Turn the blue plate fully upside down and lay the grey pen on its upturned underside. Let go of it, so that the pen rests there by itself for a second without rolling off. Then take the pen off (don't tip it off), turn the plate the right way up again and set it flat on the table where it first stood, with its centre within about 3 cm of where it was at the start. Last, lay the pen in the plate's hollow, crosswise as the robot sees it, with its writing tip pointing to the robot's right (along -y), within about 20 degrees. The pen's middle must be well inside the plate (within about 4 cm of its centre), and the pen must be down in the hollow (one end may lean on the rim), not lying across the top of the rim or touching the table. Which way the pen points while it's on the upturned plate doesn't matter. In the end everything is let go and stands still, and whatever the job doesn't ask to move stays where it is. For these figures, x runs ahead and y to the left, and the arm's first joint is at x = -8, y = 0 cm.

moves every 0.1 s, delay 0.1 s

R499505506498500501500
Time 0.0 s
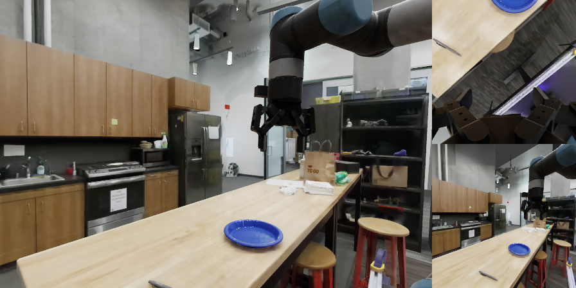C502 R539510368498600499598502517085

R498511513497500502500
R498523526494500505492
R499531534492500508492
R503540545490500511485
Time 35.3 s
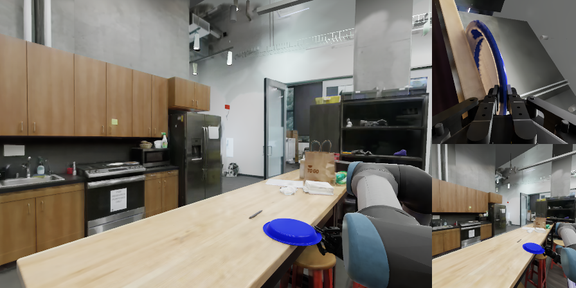C502 R602594457416446499554416501010

hold
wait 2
R500496500
R500491500
R500483500
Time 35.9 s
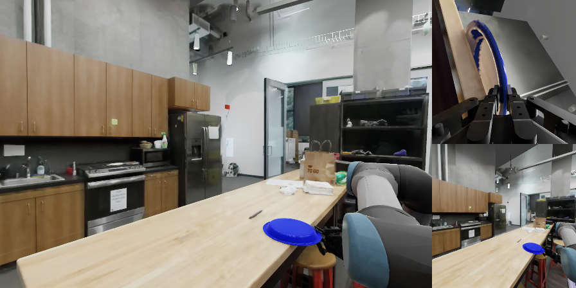C502 R602593457416446499554416501010

R501477500
R501464501506500500490
R501454501512500500490
R500449502524499500490
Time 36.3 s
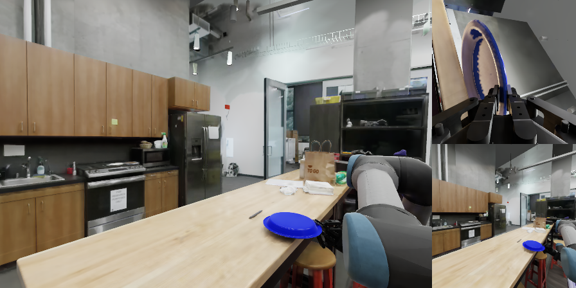C502 R602585457416446498554416498010

R499451502531499501490
R496457501538498501490
R493461500539499501490
R489468499542498501490
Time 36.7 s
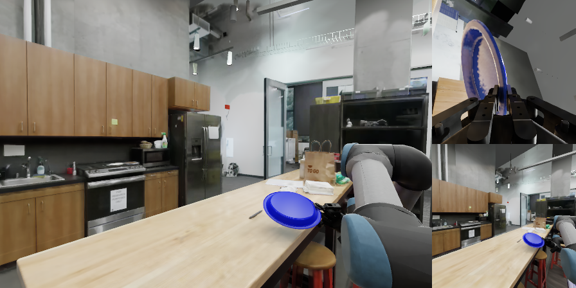C502 R601569458416451476555424466010

R486471499543498501490
R484476498544498501490
R483478497544498502490
R481482497544498502490
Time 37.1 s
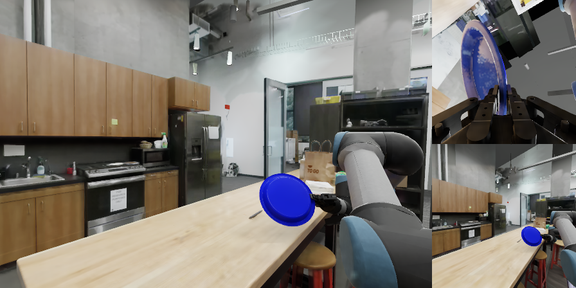C502 R596560457418469452557453433010

R480484496544498502490
R479487496545498501490
R479489495545498501490
R478493494545498501490
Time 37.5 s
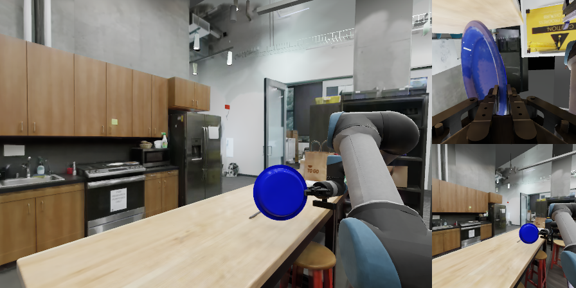C502 R589555456419498441559497419010

R477495493544498502490
R476499492544498502490
R475501492543498502490
R475505491543498502490
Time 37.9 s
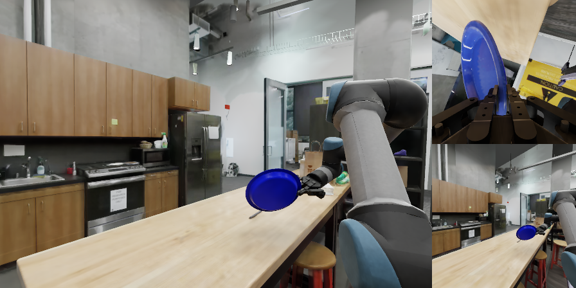C502 R581555453420528447560542432010

R475508491543498502490
R475514491542499502490
R474518491542499502490
R475526491539499501490
